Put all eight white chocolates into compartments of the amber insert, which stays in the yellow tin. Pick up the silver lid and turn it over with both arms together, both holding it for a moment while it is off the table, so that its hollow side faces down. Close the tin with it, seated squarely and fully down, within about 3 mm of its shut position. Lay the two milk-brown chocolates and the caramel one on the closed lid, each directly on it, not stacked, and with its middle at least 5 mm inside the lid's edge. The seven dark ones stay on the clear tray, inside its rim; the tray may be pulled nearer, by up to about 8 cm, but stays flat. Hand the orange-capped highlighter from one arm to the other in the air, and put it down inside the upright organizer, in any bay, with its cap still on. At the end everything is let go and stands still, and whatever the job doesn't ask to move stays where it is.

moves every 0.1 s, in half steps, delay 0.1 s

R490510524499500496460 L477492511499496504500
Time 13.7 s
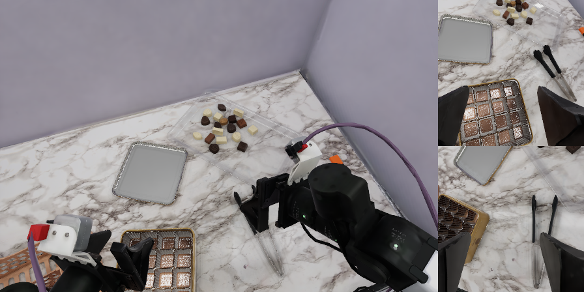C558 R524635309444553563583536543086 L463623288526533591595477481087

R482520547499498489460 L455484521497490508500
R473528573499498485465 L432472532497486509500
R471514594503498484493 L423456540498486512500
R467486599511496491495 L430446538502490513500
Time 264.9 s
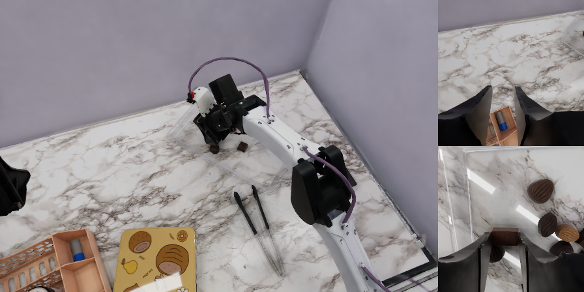C558 R495681377447578534557503582032 L416606310486543589599500515030

R444400433514488509490
R446420427514488509490
R451430425512490508490
R466432451512494508490
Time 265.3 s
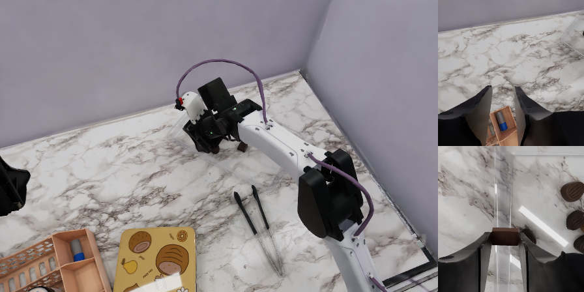C558 R489673363445578529551504586032 L416606310486543589599500515030

R462422456515494511490
R461418453517494512490
R463422435515492511490
R465424448515494511490
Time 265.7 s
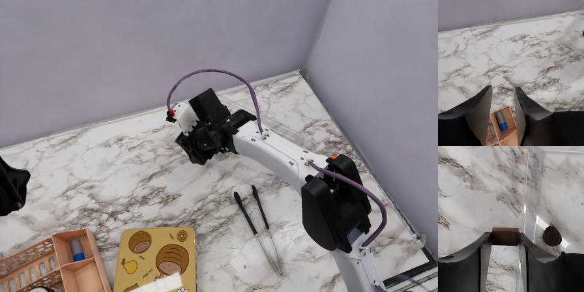C558 R485672355444578527548504588032 L416606310486543589599500515030

R461422445515492513490
R464426444515494513490
R466430432513492511490
R472432446513494511490
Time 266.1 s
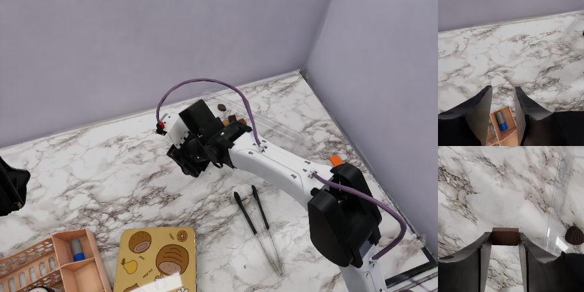C558 R481669345442577525544504590032 L416606310486543589599500515030

R465430442513492513490
R467432441513492513490
R469436429511490510490
R472438444511492510490
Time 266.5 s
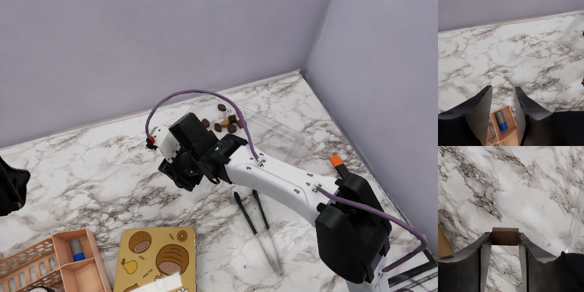C558 R476666333440577522538503592032 L416606310486543589599500515030

R470438439511490512490
R472440438511490512490
R474446426509488511490
R475444441511490512490
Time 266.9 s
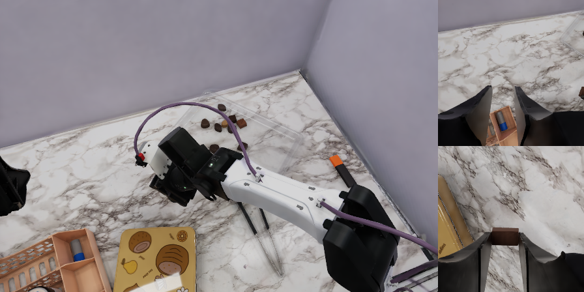C558 R473665323439577519533503594032 L416606310486543589599500515030

R471444435510490514490
R473446436510490514490
R472448425508488513490
R475448441508490513490
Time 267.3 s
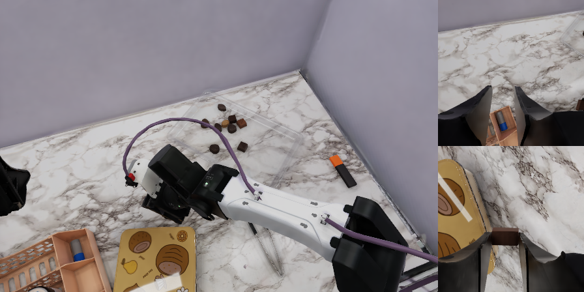C558 R470664311437577514526503597032 L416606310486543589599500515030

R474448439508488513490
R475452435508488513490
R473454422508484513490
R477456435508488513490
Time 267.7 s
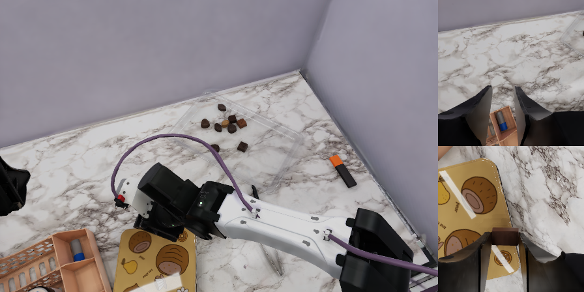C558 R467663300436576510519503598032 L416606310486543589599500515030

R476454433508486513490
R479454436508488513490
R478456421506484513490
R481456437506488515490
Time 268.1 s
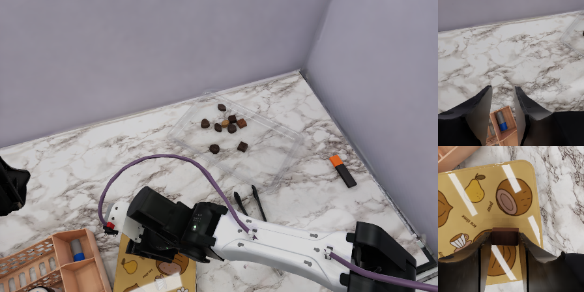C558 R465663290436576505512503599032 L416606310486543589599500515030

R483456431506486515490
R487458432506486515490
R487456426506486515490
R487456439506488515490
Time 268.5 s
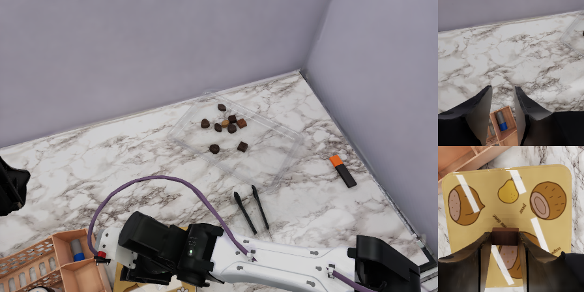C558 R463664279435576500503503600032 L416606310486543589599500515030

R487468451504490512490
R489480469503494509490
R491488476502496507490
R492488480504498508490
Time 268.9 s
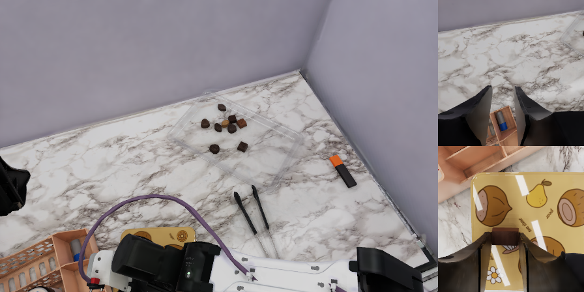C558 R462664269435576495496503600032 L416606310486543589599500515030

R492494487503498505490
R491500495
R492504499503500503490
R491508501
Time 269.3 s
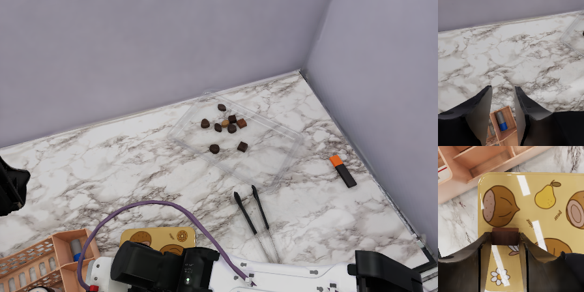C558 R462665267435576494495503600032 L416606310486543589599500515030

R493514502503500499490
R494516500
R494520500
R494516500503500499490
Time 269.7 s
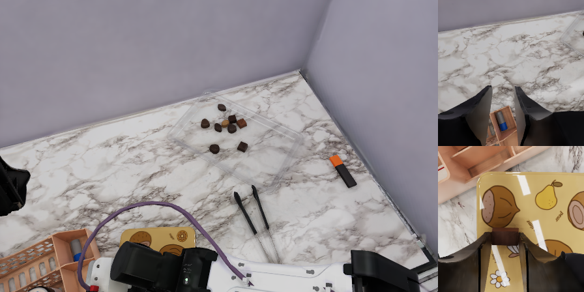C558 R462667267436577494495503600032 L416606310486543589599500515030

R493510502
R493506502
R491502501
R491500501
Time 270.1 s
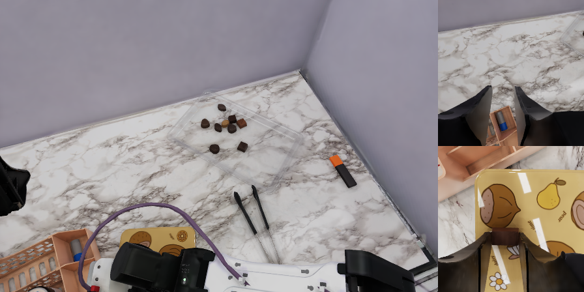C558 R462668267437578494495504600032 L416606310486543589599500515030

R491500501
R491500501
R492498499
R494496500
R494496498
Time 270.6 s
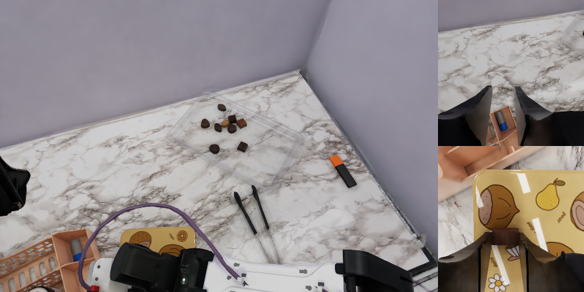C558 R462669267437578495495503600032 L416606310486543589599500515030

R496496499
hold
hold
hold
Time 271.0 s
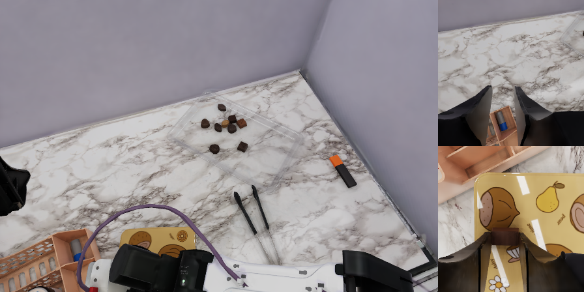C558 R461668267436577495495502600032 L416606310486543589599500515030

R500500500500500500514
R500498500500500500505
hold
R500498500500500500495
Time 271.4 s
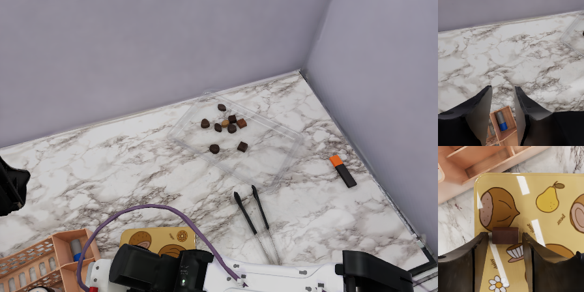C558 R461668267436577495495502600039 L416606310486543589599500515030

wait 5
R500472500500500506500
R500444500502500513500
R501420517503504516500
R501398534504508520500
R500404563503516518500
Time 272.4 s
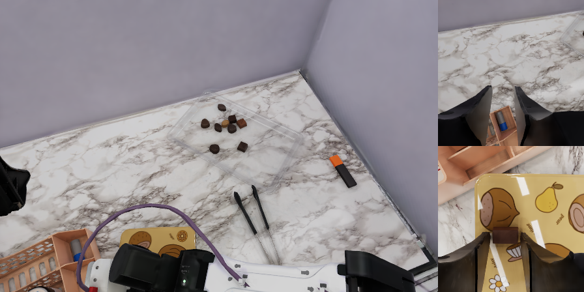C558 R461667267435576495495502600037 L416606310486543589599500515030

R501420587502520513500
R504444609501526509500
R509464585501522504500
R514478578498520499500
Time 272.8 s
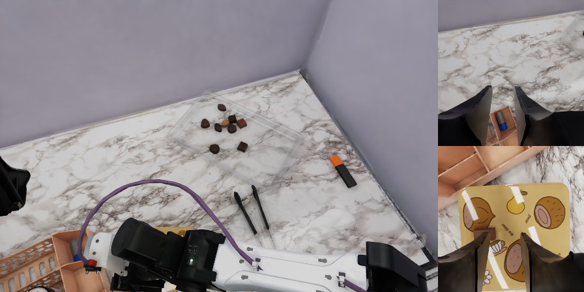C558 R460658278430571502503500600037 L416606310486543589599500515030

R514486578497520497500
R513488595497524497500
R512496584497522497500
R520506585496522494500
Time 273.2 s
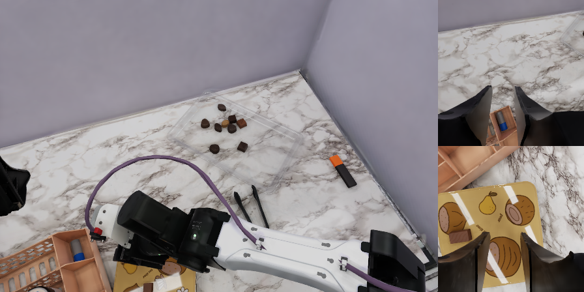C558 R461655289430571509512499599037 L416606310486543589599500515030

R524508580494520492500
R524504592494524494500
R521500581495520496500
R528502581495522496500
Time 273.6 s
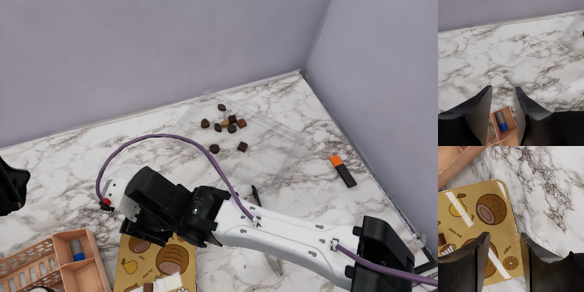C558 R462656299432572514520500598037 L416606310486543589599500515030

R531504578496520494500
R532502589496524494500
R527502577495520496500
R535504579495522496500
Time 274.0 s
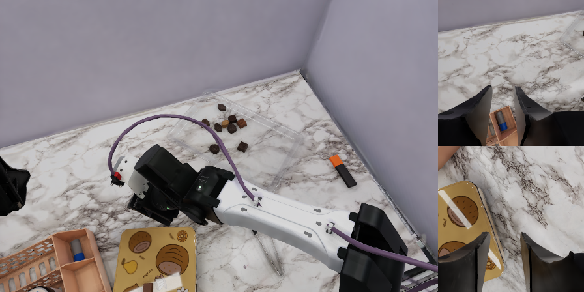C558 R465656312435573521530500595037 L416606310486543589599500515030

R539506578494522494500
R540506587493524496500
R536504575495520496500
R542506575495522496500
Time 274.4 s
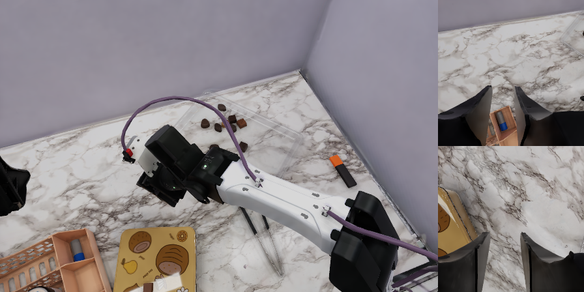C558 R469656324438574526539501592037 L416606310486543589599500515030

R547508573495522496500
R548506584495524496500
R544506571495520496500
R549506573495522496500
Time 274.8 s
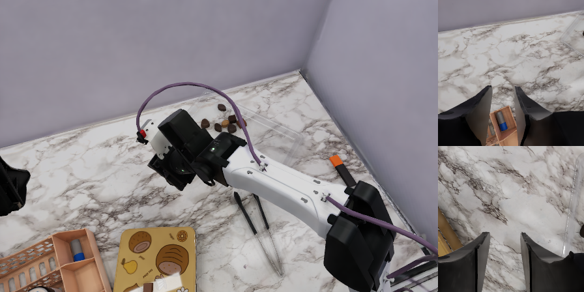C558 R474657334441575531547501588037 L416606310486543589599500515030

R552508570495522496500
R559508577495524496500
R551508568495520496500
R557510570495522496500
